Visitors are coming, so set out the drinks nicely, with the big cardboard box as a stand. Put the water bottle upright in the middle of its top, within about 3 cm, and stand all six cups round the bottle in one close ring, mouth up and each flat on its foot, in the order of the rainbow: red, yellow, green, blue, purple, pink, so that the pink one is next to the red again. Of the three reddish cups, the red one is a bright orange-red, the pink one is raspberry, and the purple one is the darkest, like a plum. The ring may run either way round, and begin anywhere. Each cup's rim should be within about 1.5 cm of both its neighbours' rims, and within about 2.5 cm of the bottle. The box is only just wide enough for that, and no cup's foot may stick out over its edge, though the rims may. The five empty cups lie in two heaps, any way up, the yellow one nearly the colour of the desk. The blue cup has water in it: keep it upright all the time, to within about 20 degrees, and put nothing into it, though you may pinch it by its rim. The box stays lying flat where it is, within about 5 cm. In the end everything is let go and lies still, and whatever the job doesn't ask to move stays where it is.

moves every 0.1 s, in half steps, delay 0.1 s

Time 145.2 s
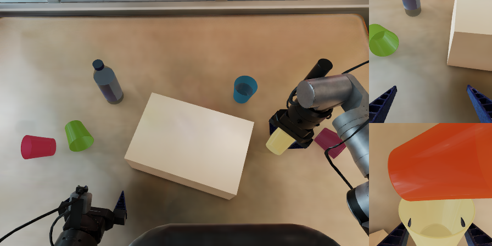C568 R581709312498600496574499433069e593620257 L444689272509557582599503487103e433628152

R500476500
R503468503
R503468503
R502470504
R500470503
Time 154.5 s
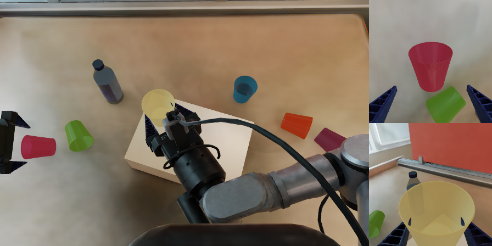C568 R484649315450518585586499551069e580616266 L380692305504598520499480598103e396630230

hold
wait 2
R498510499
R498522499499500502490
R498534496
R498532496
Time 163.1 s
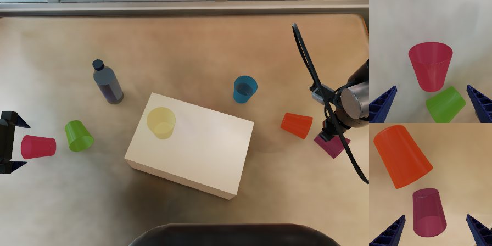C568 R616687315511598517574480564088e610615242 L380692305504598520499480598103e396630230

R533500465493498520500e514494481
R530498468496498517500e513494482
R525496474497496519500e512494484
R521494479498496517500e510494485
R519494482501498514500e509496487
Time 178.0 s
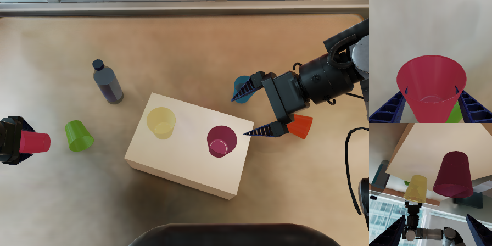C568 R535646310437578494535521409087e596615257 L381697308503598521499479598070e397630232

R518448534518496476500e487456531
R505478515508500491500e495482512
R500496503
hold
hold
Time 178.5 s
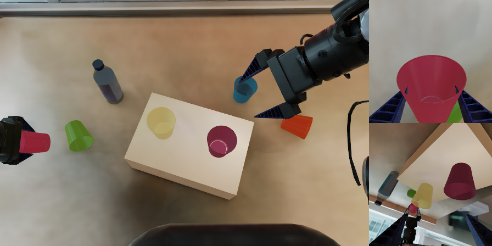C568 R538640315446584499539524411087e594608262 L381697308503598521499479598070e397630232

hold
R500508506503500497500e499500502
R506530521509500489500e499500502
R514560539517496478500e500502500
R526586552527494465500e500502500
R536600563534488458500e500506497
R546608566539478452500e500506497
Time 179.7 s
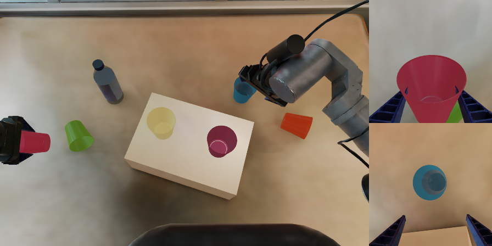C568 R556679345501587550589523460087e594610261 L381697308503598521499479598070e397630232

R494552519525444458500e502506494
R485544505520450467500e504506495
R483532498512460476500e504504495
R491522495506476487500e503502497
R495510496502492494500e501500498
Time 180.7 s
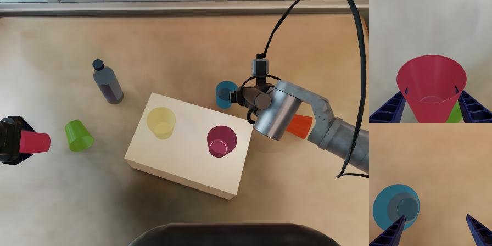C568 R553688348500576564600499501087e595611260 L381697308503598521499479598070e397630231

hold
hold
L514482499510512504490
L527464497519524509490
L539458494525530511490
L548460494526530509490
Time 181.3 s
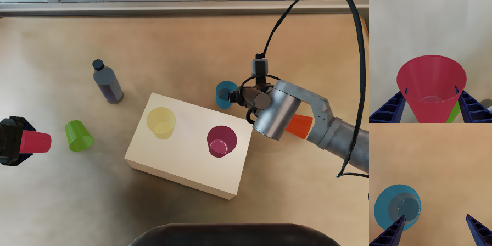C568 R553688348500576564600499501087e595611260 L385692308501595531514469594070e396632223

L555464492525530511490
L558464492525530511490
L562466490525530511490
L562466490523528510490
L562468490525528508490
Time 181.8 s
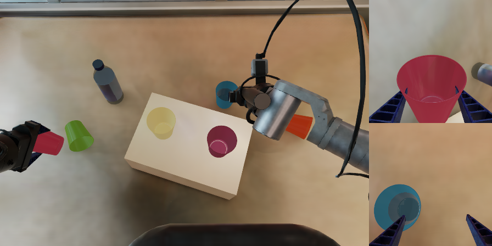C568 R553688348500576564600499501087e595611260 L402682305505585553543450575070e398637206

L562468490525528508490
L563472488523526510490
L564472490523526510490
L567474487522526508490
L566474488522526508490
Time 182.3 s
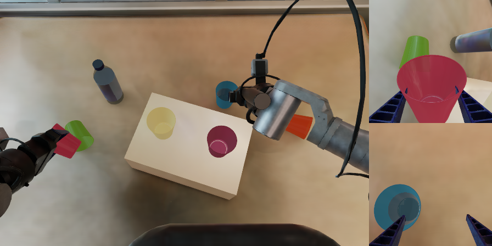C568 R553688348500576564600499501087e595611260 L417675303512573567562442553070e402639195

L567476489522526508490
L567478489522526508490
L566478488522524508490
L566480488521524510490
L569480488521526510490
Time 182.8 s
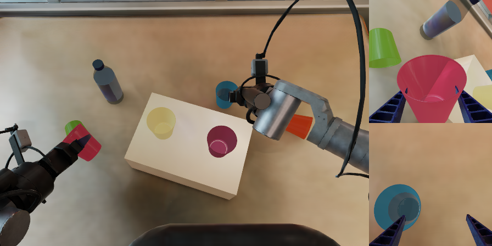C568 R553688348500576564600499501087e595611260 L434669301524560576576440524070e406639185

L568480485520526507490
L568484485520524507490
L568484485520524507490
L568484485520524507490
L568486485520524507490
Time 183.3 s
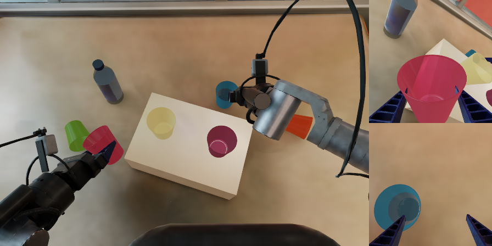C568 R553688348500576564600499501087e595611260 L454664297539546580583445491070e408638179

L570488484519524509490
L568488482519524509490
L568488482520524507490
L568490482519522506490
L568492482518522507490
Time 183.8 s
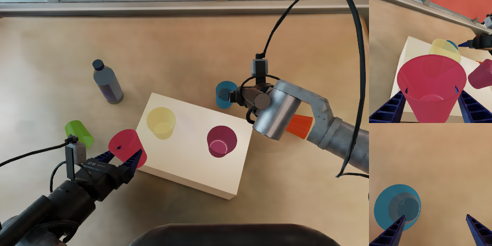C568 R553688348500576564600499501087e595611260 L470661293552536578582454466070e407637179

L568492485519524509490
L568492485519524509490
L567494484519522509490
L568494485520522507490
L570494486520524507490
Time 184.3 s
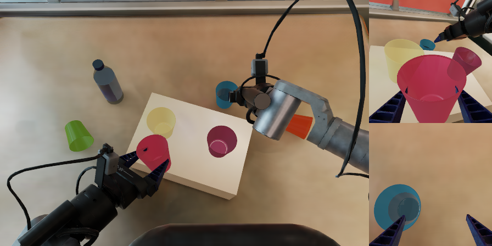C568 R553688348500576564600499501087e595611260 L490659288566526570575471440070e405639185

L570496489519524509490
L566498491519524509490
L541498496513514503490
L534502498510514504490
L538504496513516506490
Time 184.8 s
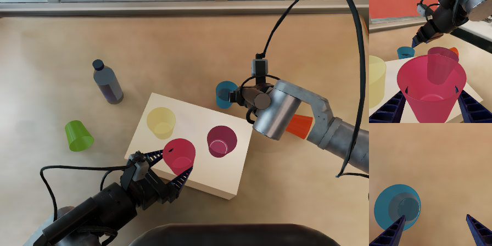C568 R553688348500576564600499501087e595611260 L503659286576521561564484425070e403640195

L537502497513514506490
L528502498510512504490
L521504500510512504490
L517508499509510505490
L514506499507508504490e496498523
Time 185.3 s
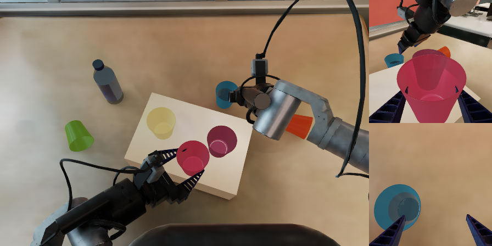C568 R553688348500576564600499501087e595611260 L509661286582519555557493418070e401640203

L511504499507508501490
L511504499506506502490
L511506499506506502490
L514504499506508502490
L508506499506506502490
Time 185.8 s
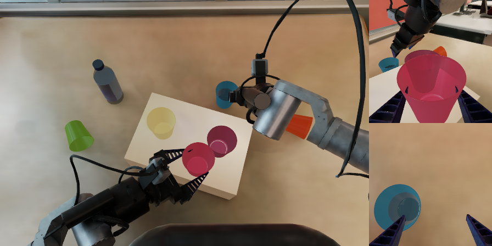C568 R553688348500576564600499501087e595611260 L512662285584517551552498414070e400639208

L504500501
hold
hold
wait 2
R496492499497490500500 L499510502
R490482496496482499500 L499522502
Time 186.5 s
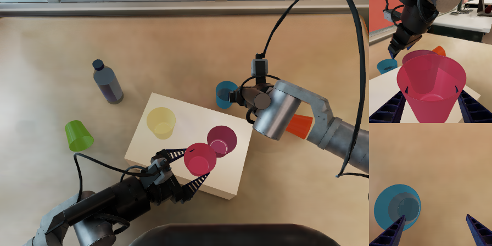C568 R552688347497578563600499506087e596610260 L512664286585517550551499414070e400639211

R493474502498480499500 L499530502500500503490
R490480499497482500500 L499526502
R490484499496478499500 L500524503
R484486500494472498500 L500526500
R493490502497480497500 L500520500
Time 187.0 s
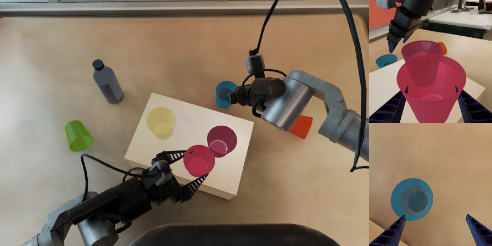C568 R548684347485580557596499528087e597605261 L512670286585518550551500414070e400638213

R492494501496478499506 L500510500500500500519
R486496498493468496506 L500502500500500500519
R486494504493466496500 L500500500500500500515
R485496503491466498500
R483504504491466498500
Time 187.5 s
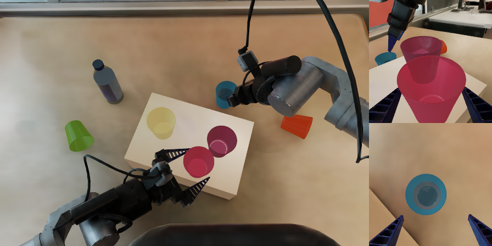C568 R543683346471585544582500557093e595603263 L512671286585517550551500414087e399638213

R485508505493466496500
R492506506496482499500 L493492496
R500500506 L488484492
L488482492
L491484492
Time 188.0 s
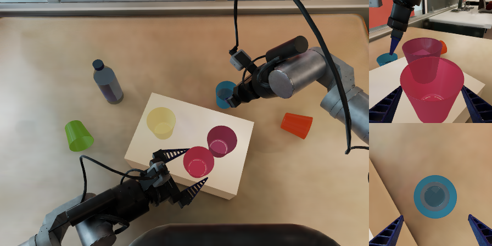C568 R541685346467586538575501566093e591603266 L510668285585517550551500414087e398637212

L492488493
L492488493
L491488495
L492488493
L492490493
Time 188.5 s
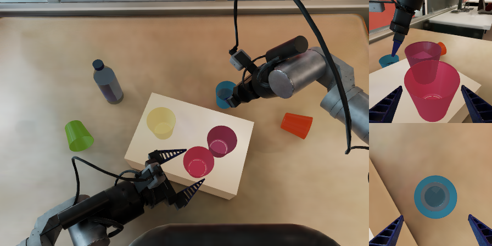C568 R541684346467586538575501566093e591603266 L508665284585517550551500414087e396635210

L494490495
L495492496
L495492496
L495494496
L495492496
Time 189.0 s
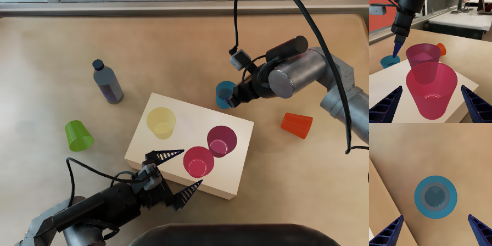C568 R541684346467586538575501566093e591603266 L506663283585517550551500414087e394633209

L495492496
L495492496
L494494495
L494494495
L495492496
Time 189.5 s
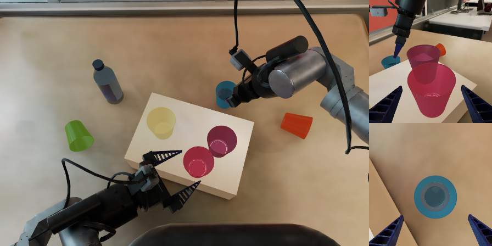C568 R541684346467586538575501566093e591603266 L505662282585518550551500414087e393632208

L497492497
L495492496
L497496497
hold
hold
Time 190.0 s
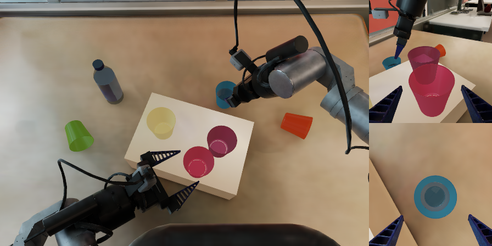C568 R541684346467586538575501566093e591603266 L504660282585517550551500414087e392630208

hold
L496498505e499496502
L485490514496496502500e493492502
L470480529490492505500e489486501
L459468538488490505500e487482500
L448460545485486505500e484478500
L440456546485482505500e483474498
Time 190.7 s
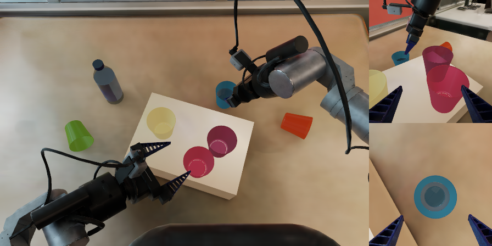C568 R541684346467586538576501566093e591603266 L494654290578527556560491420087e389626208

L435452544486478507500e483472498
L435452539488478508500e483472498
L437450533491478508500e486474498
L445458524492480506500e487478497
L457466516496484505500e491482498
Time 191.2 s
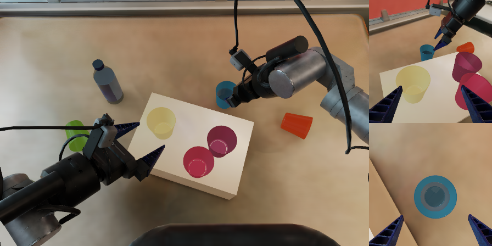C568 R541684346467586538576501566093e591603266 L478643299564538566575487435087e385620208

L474478509497490503500e494488498
L492492503e497496500
L499498502
hold
hold
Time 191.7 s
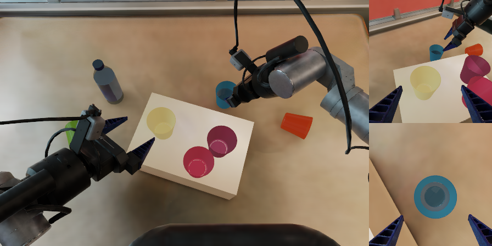C568 R541684346467586538576501566093e591603266 L476642300562540568577487437087e384619208

hold
L499502502500498500500e501504498
L491512508497494500500e504506498
L478530513492488501500e505510497
L466546521489480501500e508514497
L455560525486474501500e510518495
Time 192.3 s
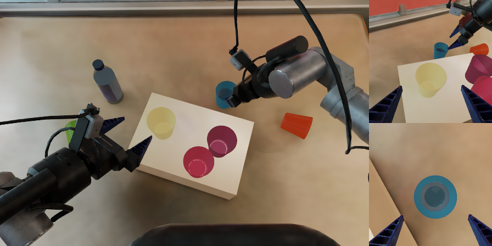C568 R541684346467586538576501566093e591603266 L470649304554544572584484448087e386621207

L448572524483472501500e512522495
L439582524482466503500e515526495
L432590521482462503500e518528494
L429592515483460501500e519528493
L424594508485456503500e521530491
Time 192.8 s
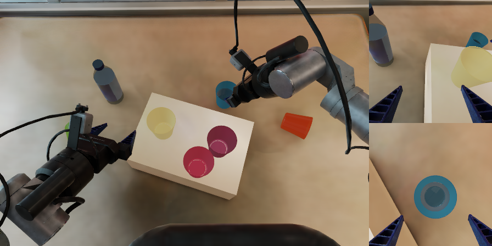C568 R541684346467586538576501566093e591603266 L452670310526556579596480482087e390628206

L425594501486456504500e522530493
L429590494488456505500e525530493
L428584488490456505500e526530494
L435572486497458503500e526528491
L439562482502458504500e526528491
